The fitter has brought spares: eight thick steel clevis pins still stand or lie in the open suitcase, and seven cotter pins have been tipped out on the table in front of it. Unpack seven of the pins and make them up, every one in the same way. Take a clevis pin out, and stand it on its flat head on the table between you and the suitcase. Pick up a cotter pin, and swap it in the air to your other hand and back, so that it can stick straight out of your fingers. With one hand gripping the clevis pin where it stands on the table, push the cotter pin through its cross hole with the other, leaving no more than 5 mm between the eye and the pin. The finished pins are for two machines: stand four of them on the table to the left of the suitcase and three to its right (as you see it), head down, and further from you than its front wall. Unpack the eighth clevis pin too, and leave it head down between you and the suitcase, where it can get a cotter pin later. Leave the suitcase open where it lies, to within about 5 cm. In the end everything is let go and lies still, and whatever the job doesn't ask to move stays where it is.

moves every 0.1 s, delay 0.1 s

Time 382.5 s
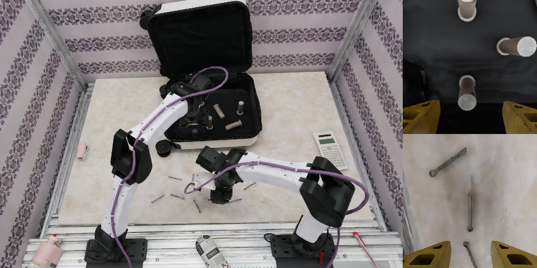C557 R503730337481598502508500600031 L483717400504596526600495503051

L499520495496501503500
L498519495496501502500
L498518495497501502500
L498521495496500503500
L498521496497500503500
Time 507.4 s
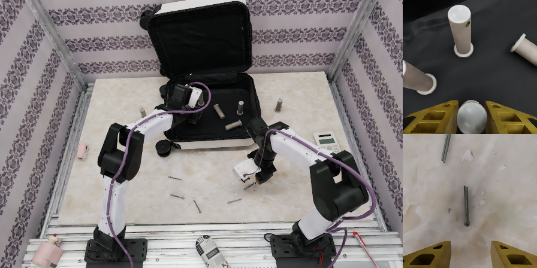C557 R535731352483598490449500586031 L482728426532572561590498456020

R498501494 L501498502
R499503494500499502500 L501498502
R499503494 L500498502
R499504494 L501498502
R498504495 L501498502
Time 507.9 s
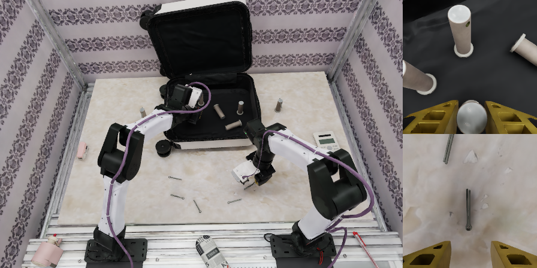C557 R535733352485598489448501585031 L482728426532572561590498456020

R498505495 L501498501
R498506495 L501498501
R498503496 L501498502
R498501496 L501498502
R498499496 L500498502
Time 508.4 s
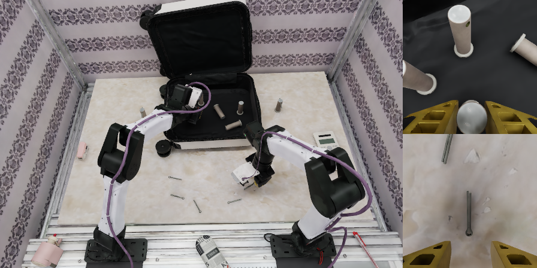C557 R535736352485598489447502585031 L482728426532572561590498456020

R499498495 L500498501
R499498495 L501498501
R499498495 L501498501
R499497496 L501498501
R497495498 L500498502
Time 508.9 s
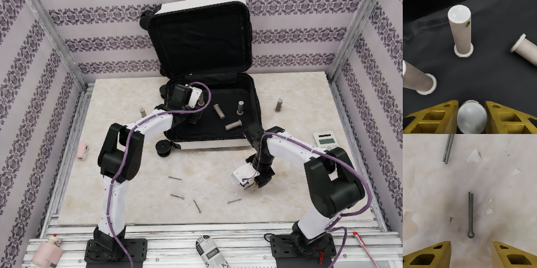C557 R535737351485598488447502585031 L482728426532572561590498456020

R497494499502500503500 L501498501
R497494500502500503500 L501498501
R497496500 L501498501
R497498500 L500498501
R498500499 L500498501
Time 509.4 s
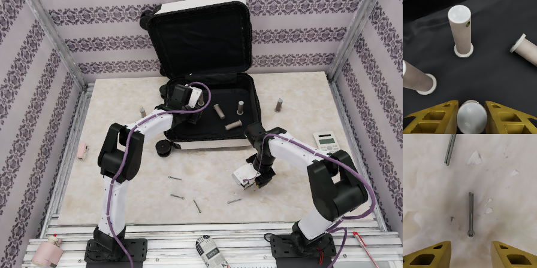C557 R535735351484598490447500585031 L482728426532572561590498456020

hold
hold
hold
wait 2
R500506500 L500489500
R499511499 L500478499
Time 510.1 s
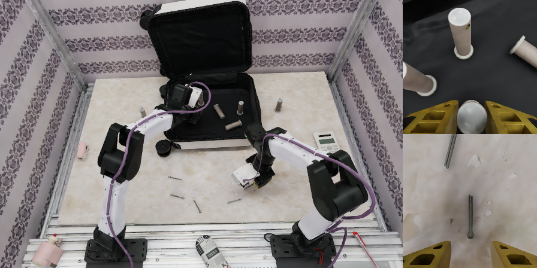C557 R535736350483598490447499585031 L482728426532572562590498456020

R499514500 L500463499
R499515501 L499452496500499500490
R499514502 L498450493
R499514501 L496446490499497500490
R499514500 L494440487499496501490
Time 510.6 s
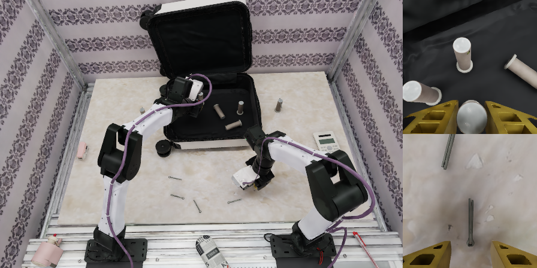C557 R534739350482598492446497584031 L484720429532571563590498456020

R500514500498501498500 L495431486500495500490
R500511500497501498500 L496439486501496500490
R501511500497501498500 L496437482501496500490
R501512499497502498500 L495439478500495501490
R501511500 L494445477499495501490
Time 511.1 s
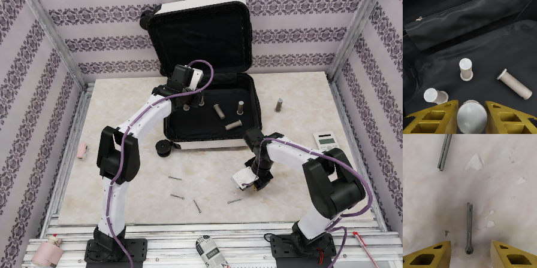C557 R534741350482598491446498584031 L484705429529571564592498461020

R501513499498502499500 L495449469500493501490
R502514499498502499500 L495454461500492501490
R502515498497502498500 L495464452499491501490
R501515499497502498500 L496473447500491500490
R501512500498502498500 L494484444499490501490
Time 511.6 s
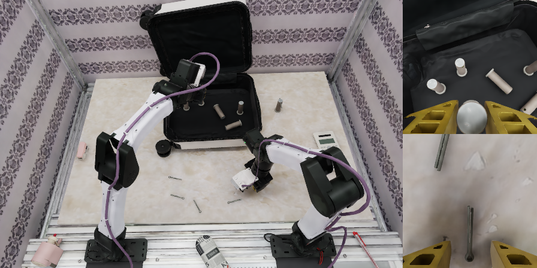C557 R534743350482598491446497584031 L487693420525570566594497467020

R501510499498502499500 L492492447499489502490
R501507499498502499500 L492493451500488501490
R502507499498502498500 L491493452500487501490
R502507499498502498500 L490490453502487501490
R502507499498502498500 L490488453502487501490
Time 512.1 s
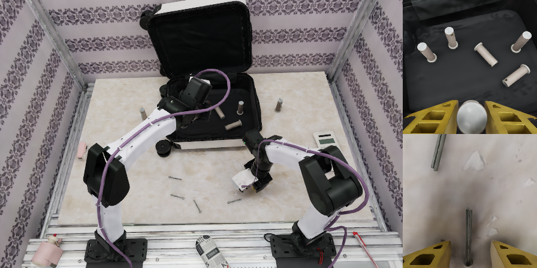C557 R534744350482598492446497584031 L491694402519572566597497475020

R501507499498502498469 L488489452502487502490
R501507499498502498469 L486492452501486502490
R502507500498502498489 L482496452500486504490
R502507499497502498500 L480499451500485505490
R505499499497502498500 L478500451500485506490
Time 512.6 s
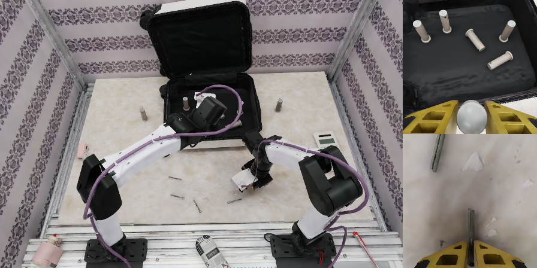C557 R534744350482598492446497584003 L496692385516571569599494484020

R507491499497503498500 L477500451500485506490
R514482499497506498498 L475503455500485506490
R520474499497509498498 L472506459500485507490
R524470501499511499498 L469515467501485508490
R524469504501511500498 L468523473501485509490
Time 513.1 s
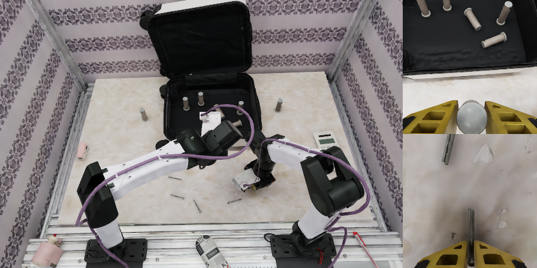C557 R537743349483598490450500586003 L500694369510571569599491495020

R521473502500510500498 L467530479501485510490
R519478501499508499498 L468534483502485510490
R515480500499507499498 L471539486502486510490
R513481501500506500498 L473544488502487511490
R512481502501505500498 L477547489502487511490
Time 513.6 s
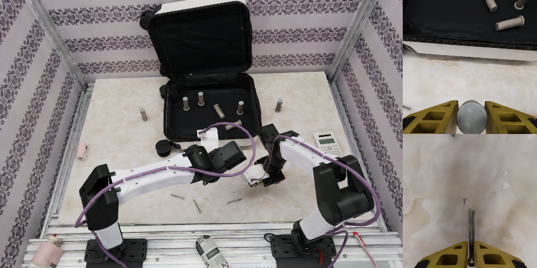C557 R544737350482598491459500591003 L498705362502573569599490508020

R511482503501505500498 L478549490502488511490
R510483502500504500498 L477546490503489511490
R510483502501504500498 L475541491503490512490
R508484503501503500498 L474528494504492512490
R508483503501503500498 L474523496504494512490
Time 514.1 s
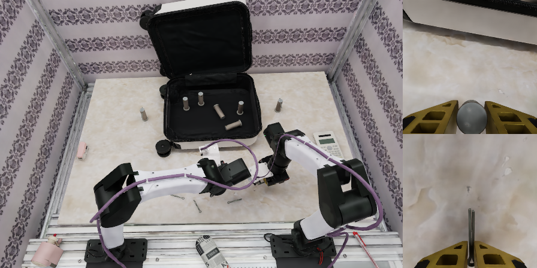C557 R547736350482598492464501593003 L499721358495574567598489519020

R508484503 L473522497504495513490
R507484503 L472519497503496514490
R505485502 L471521496503497516490
R504486502 L470520496503497516490
R504486502 L470517496503498516490
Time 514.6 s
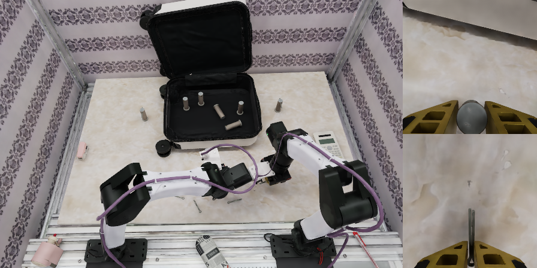C557 R548735350482598492466501594003 L500727358495574567596486523020

R504487503 L469516496502498516490
R504487503 L469516496502498516490
R503489502 L469514496502499516490
R502494500 L468516496502499517490
R501498499 L468517496502499517490
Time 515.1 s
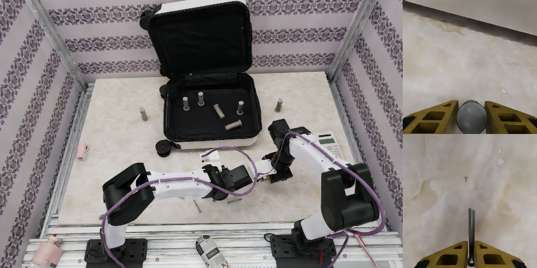C557 R549732351481598494466499594003 L500730358495574567596485523020

L469517496502499517490
L469518496502499517490
L468515496502499517490
L468512496502499517490
L468510496502499517490
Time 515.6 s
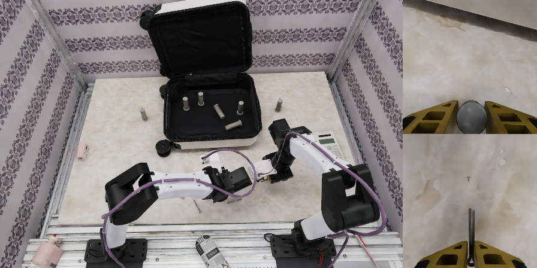C557 R549731350481598493466500594003 L500732358495574567596485523020

L468509496502499517490
L468509496502499517490
L467509496502499518490
L470508496502499516490
L476505496501499514490
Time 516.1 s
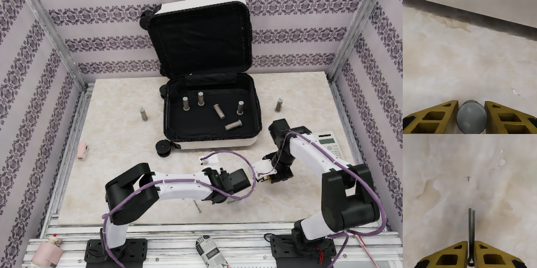C557 R549731350481598493466500594003 L498733358492572569596488524020

L479504496499499512490
L483504496498499510490
L486504496497500507490
L490504496497500505490
L493504497497500503490
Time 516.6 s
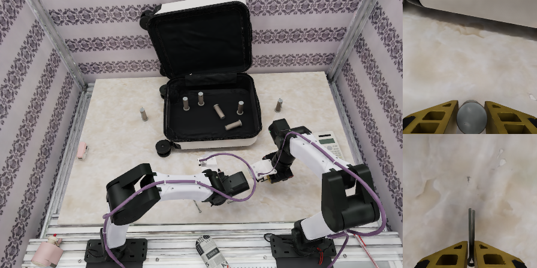C557 R549731350481598493466500594003 L494734358486569571597495524020

L495504496497500503490
L497504497497500502490
L499504497
L499503497
L500503497
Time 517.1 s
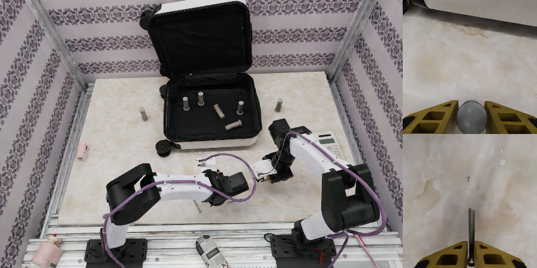C557 R549731350481598493466500594003 L493734358484569570597498524020

L500503497
L500503497
L500503497
L500503498
L500503498
L500503498
L501503498
L502502499498501500532
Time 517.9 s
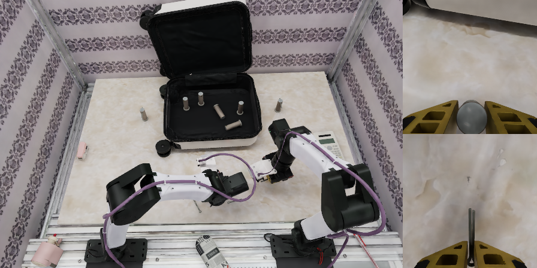C557 R549731350481598493466500594003 L493734357484569570597498525020

L502501500499501499532
L503500501500501499525
L507494505503500496500
R495497500504501501498 L508484507504500496500
R490495501509501502498 L509476507505500495500
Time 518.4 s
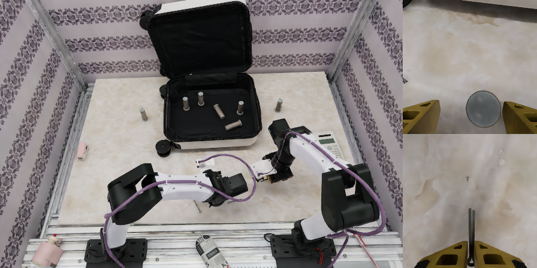C557 R549731351481598493466500594003 L491736355481573566597504524051

R481490502515502504498 L510464508506502494500
R474487500520502505498 L512454509507503492500
R471487499523503506498 L511449510508508490494
R470488501524505507498 L511445510510513488494
R470488504525506507498 L508450510512519487500
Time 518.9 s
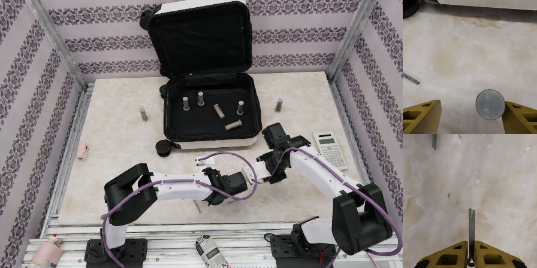C557 R541726351476596514465479591003 L490731354481573565598507520047

R470486508526507508498 L506460510513523487500
R470485511527507509498 L509467511513525486500
R470483512529508509498 L514466514514527483500
R469481513529508510498 L519461515515528481500
R469479515530508511498 L521458515516528480500
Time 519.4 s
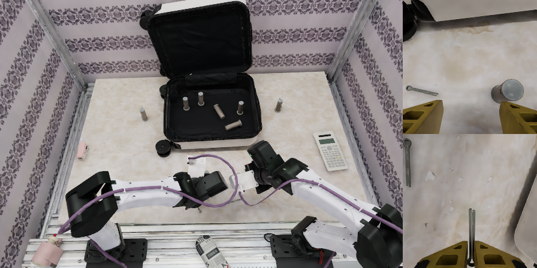C557 R528722350470586540468451581003 L483726353502573569600505492045

R470476517531509512498 L523455514516529479500
R470474517532509513498 L523454513517529479500
R469471517533509514498 L521453512517529479500
R469469517533509515498 L521450512517530478500
R469469516533509515498 L521448511518530478500
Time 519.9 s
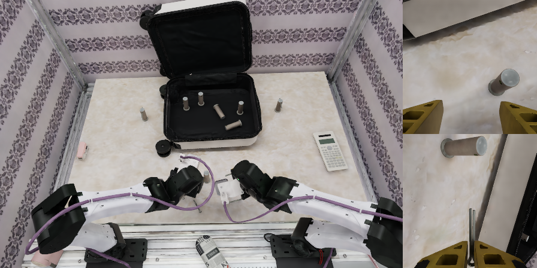C557 R516717352465567566472426561003 L481724353530570565592497461045

R470469515532509516498 L521447510519531478500
R472467513532508516498 L521446507519532478500
R473464512532507516498 L519445506520532479500
R477463510529507516498 L518444505521533479500
R480463508526506516498 L517443504522533479500
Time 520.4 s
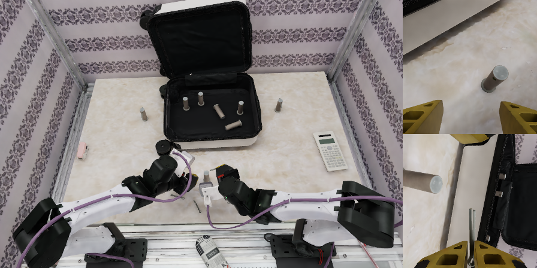C557 R503714355463540584479408534003 L479721354556564553575489435045

R486464506523505515498 L515444503523534479500
R490468503520504514498 L514444501524534479500
R494472501516504512498 L513444499524534480500
R495475499514503511498 L512446498525535481500
R496478498512502511498 L515448500524532482500
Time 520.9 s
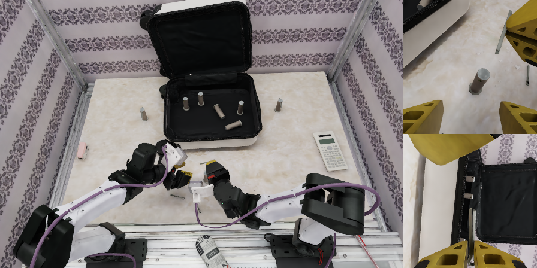C557 R496708357463518591487402514003 L478716354578553533548482414045

R496480497511502510498 L519450503524529484500
R497480497511502510498 L523452505523523486500
R497480497510502509498 L523456506521517488500
R499481497508501509498 L517461507519511489500
R500482496506501509498 L516464508518507490500
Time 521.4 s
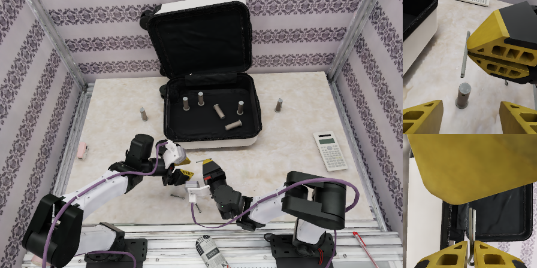C557 R493706358463508593489401504003 L482711353589544515524484404045

R501482496505501509498 L517465509518505490500
R502486496504501508498 L516465511518505491500
R502488496503501507498 L517463513518504490500
R501489495502500507498 L517462515518503490500
R502491496502500506498 L519461515519502490500
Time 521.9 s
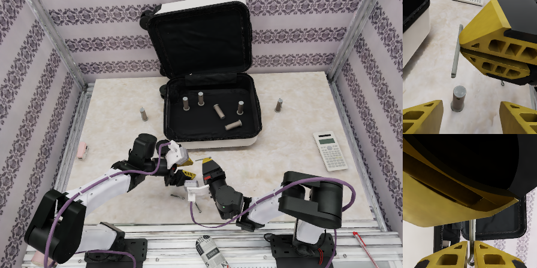C557 R493703358463504593493400501003 L484712352589544511520483404045

R502493498501500504498 L519462516518502490500
R503496499 L516462517518501490500
R503499499 L513462518518500490500
R502500499 L511462517518499490500
L511462517518499490500
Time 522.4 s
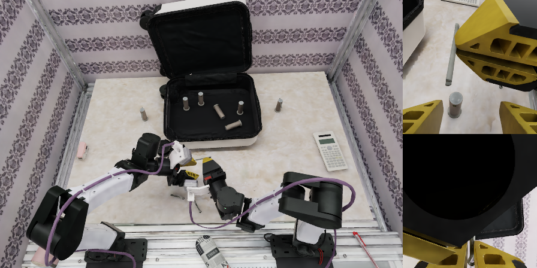C557 R493702357464501593496400500003 L486712351590543509518484403045

L511463517518499490500
L510463516517499491500
L509464515517499491500
L508468513515500492500
L506474510513500493500
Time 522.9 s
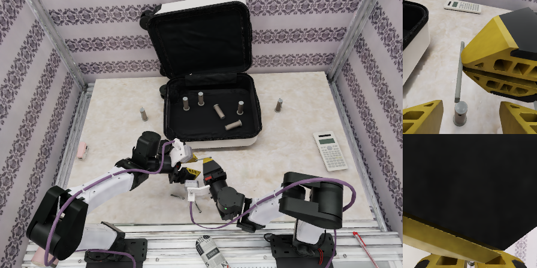C557 R493701357464501593497400500003 L488708353591540512518489402045

L504480507510500494500
L503486505507500496500
L502491503505500498500
L501496502
hold
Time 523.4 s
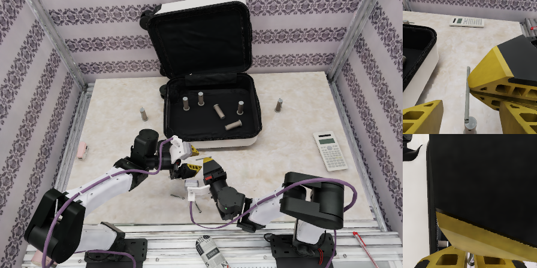C557 R493701357463501593497400499003 L489703355593534515518497402045

hold
hold
hold
hold
L499501500499500500460
L499502499499500500460
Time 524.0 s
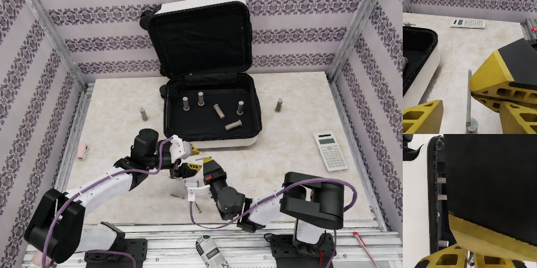C557 R493701357463501593497400500003 L489702356593534516518498402034

L499502499499500500477
L500501498
L500501498
L500501498
L500501498
R501500500500500501528 L500501498
R501500500500500501528 L500501498
R501500500500501500519 L500502498
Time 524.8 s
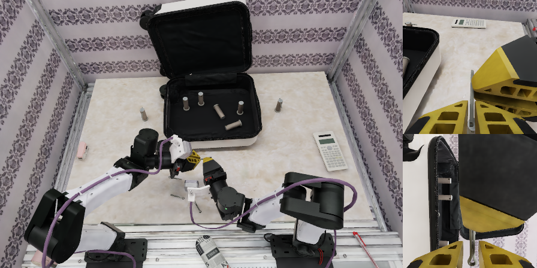C557 R493701357463501593497400500020 L489702356593534517518498402003

L500502498
L500502499
L500502499
R504500497500500500500 L500502499
R507500494499499500500
R512500492495498502500 L499502500
R514500491491496503500 L499502500
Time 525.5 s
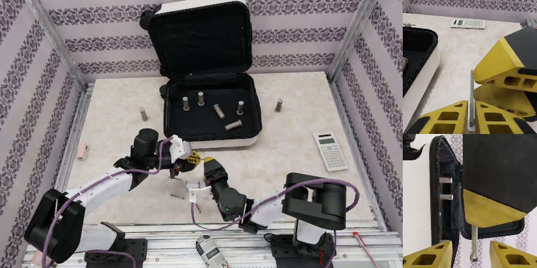C557 R495701356463502593497400501029 L489702356593534516518498402003

R513502493485493505500
R510509495480490504500
R508516496476487502500
R508523497473486500500
R506525496472484500500
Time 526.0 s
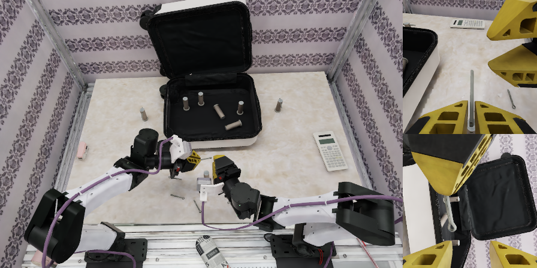C557 R502696354455511589509402517029 L489702356593534516517498402003

R503523495471483502500
R499517495471483504515
R495510494471483506515
R491504495472482508508
R489501495472482509500
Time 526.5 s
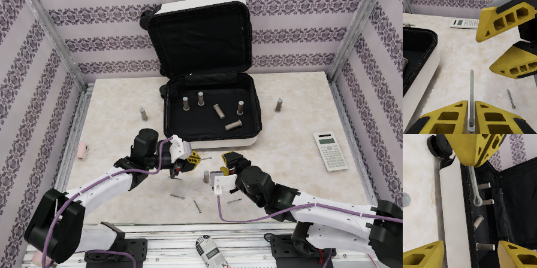C557 R507703355443535574509413548043 L489702356593533516517498402003

R488499495472481509500
R487497494473481510500 L500502499
R487498494472481510500 L500502499
R488500493472481510500
R488499494472481510500
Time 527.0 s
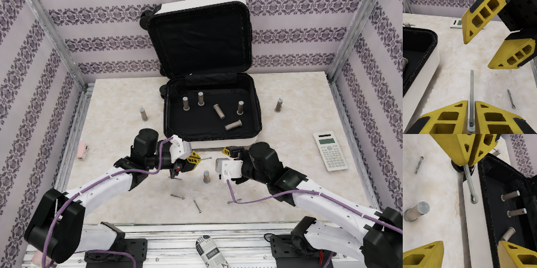C557 R507704358430549552509434574044 L489702356593533516517498402003

R489496494473480511500
R489495494473481512500
R491494493473481512500
R491494492473481512500
R493493493473481512500
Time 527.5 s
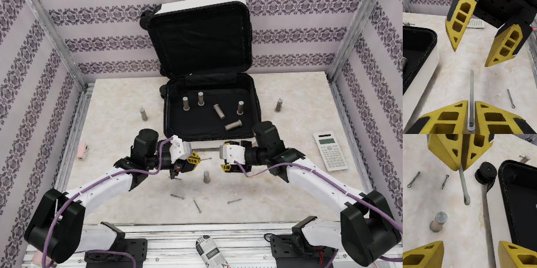C557 R506705360419554524502462592044 L489702355593534516517497402003

R494493493474481512500
R496493492474482512500
R494493490477483512500
R493493489479485511500
R490493489485489509500
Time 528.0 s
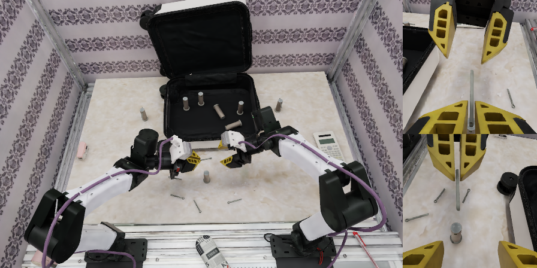C557 R504705361413549496490489599044 L489702355593534516517497402003

R489492490489492508500
R489492492492494507500
R488493494494495506500
R489494495494496505500
R488494496495497505500
